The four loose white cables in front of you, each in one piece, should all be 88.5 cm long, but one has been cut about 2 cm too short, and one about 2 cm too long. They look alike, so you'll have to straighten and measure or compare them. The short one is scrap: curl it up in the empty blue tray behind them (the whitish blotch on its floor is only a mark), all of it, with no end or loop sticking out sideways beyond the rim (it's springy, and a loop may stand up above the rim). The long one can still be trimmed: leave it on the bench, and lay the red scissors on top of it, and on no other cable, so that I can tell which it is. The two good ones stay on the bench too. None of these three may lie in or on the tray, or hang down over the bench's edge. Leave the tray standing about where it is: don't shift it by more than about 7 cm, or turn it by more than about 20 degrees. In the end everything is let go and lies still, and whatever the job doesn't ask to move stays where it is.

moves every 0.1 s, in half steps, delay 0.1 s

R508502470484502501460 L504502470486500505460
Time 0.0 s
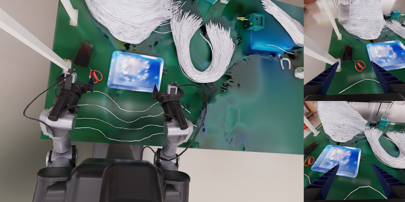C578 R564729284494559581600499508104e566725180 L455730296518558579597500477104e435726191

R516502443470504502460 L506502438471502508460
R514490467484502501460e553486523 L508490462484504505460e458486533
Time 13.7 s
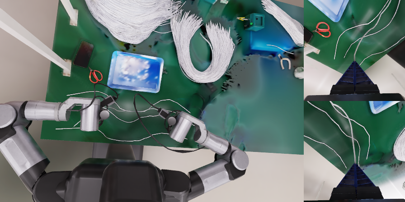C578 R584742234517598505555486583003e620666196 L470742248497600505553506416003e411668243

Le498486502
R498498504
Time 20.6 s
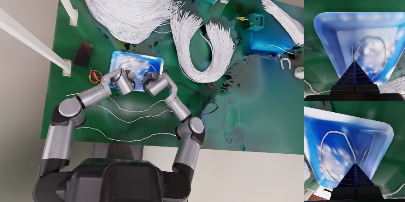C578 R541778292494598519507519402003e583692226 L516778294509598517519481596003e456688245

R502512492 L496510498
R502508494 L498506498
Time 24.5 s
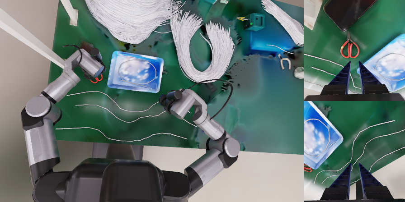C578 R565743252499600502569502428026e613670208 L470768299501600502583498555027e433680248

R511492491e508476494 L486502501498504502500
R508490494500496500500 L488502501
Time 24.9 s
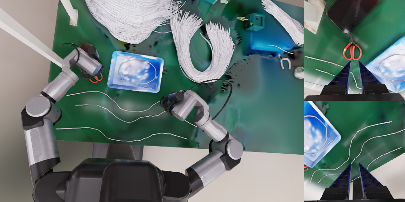C578 R567742250499600500571501429026e615667207 L468769299501600501585499553027e433680248

R506492494500496498500 L488500501498504500500
R506494498 L492500502
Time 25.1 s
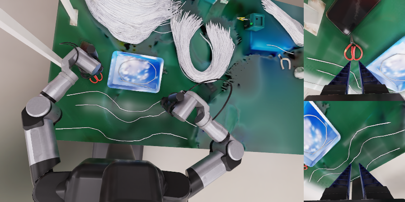C578 R567741249499600500572501431026e615667207 L466769299501600500586499551027e433680248

R504496500
R504496502
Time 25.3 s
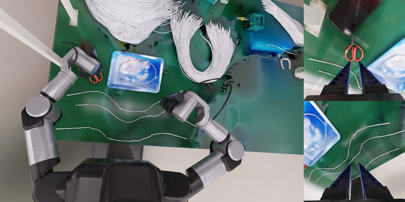C578 R567741248499600500573500431026e615666206 L466769299500600500586500551027e433680248

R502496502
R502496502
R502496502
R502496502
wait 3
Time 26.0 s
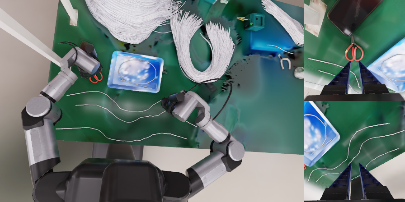C578 R568741249500600500572500431026e615666206 L466769299500600500586500551027e434680248

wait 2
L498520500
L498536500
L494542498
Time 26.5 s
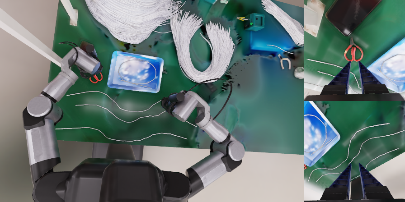C578 R568741249500600500572500431026e615666206 L467772300501600500586499551027e435681248

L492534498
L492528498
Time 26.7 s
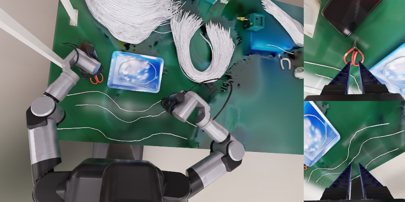C578 R568741249500600500572500431026e615666206 L466775299501600500586499551027e437683248

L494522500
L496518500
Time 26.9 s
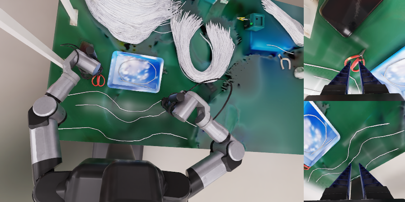C578 R568741249500600500572500431026e615666206 L466777299501600500586499551027e438684248

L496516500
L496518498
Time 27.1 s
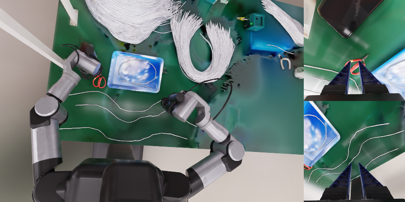C578 R568741249500600500572500431026e615666206 L466779300501600500586499551027e439685247

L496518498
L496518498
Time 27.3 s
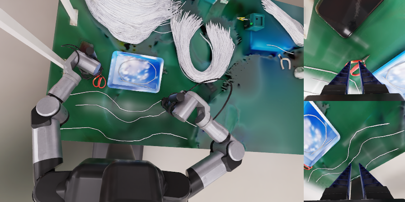C578 R568741249500600500572500431026e615666206 L466780299501600500586499551027e440685247

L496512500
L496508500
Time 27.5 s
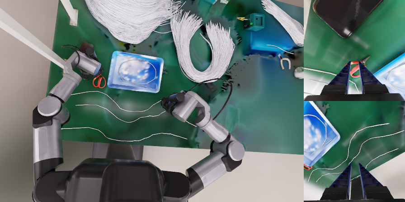C578 R568741249500600500572500431026e615666206 L466781299501600500586500551027e441686247

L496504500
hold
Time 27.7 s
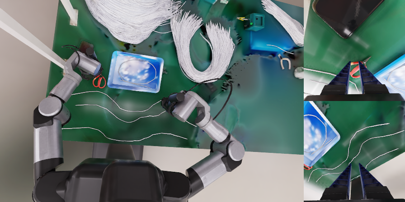C578 R568741249500600500572500431026e615666206 L466781299501600500586500551027e441686247

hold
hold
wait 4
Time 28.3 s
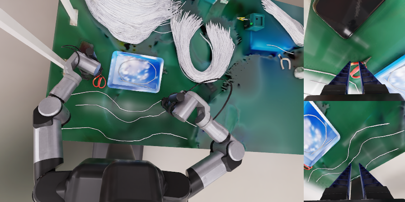C578 R568741249500600500572500431026e615666206 L465782299501600500586500551027e439685247

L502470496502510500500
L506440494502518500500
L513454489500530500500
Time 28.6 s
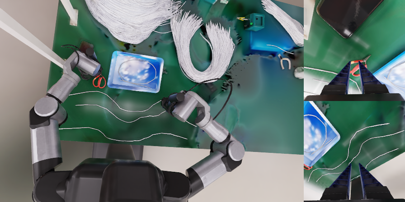C578 R568741249500600500572500431026e615666206 L465776299500600500589500546027e436684247

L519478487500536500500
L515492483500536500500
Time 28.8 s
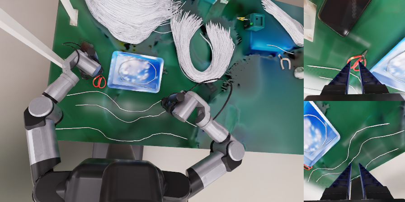C578 R568741249500600500572500431026e615666206 L467774297500600500594500534027e434682248

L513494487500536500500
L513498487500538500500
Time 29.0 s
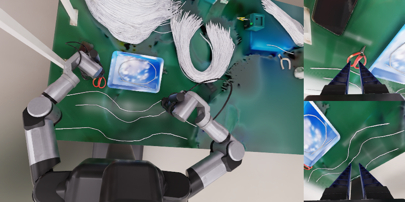C578 R568741249500600500572500431026e615666206 L468773296501600501598499521027e433682248

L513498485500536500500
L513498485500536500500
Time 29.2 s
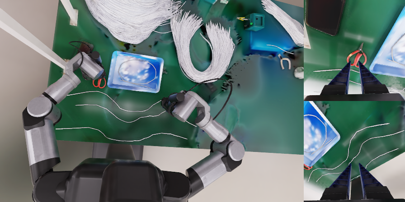C578 R568741249500600500572500431026e615666206 L470773294501600501600499507027e433682247

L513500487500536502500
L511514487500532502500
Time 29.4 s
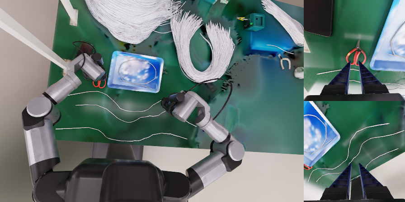C578 R568741249500600500572500431026e615666206 L470774293500600500600500494027e433682247

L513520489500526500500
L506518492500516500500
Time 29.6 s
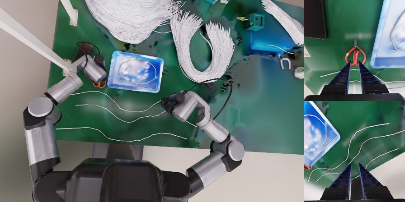C578 R568741249500600500572500431026e615666206 L472776292500600501599500484027e434683247

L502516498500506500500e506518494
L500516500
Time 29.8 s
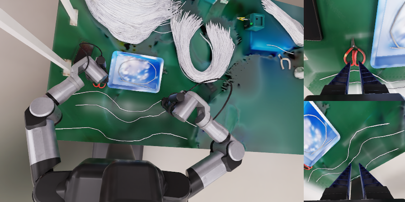C578 R568741249500600500572500431026e615666206 L472777292500600501598500480027e434684247

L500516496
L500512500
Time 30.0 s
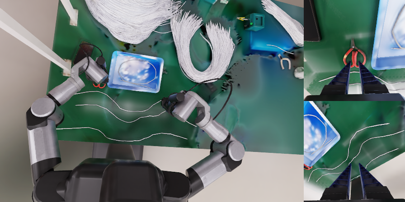C578 R568741249500600500572500431026e615666206 L472779291500600501598500481027e435686246

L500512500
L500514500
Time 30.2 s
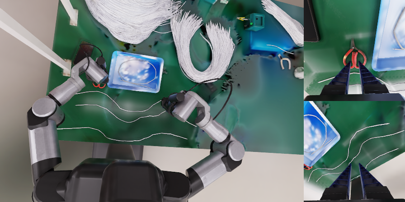C578 R568741249500600500572500431026e615666206 L472780291500600501598500481027e435686246

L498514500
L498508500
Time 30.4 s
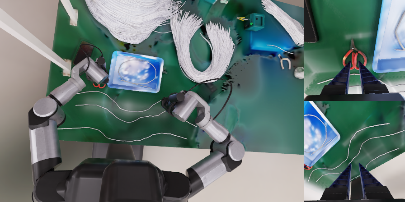C578 R568741249500600500572500431026e615666206 L472781291500600501598500481027e436687246

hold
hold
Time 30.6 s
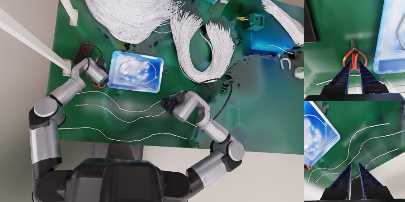C578 R568741249500600500572500431026e615666206 L472782291500600501598500481027e436687246

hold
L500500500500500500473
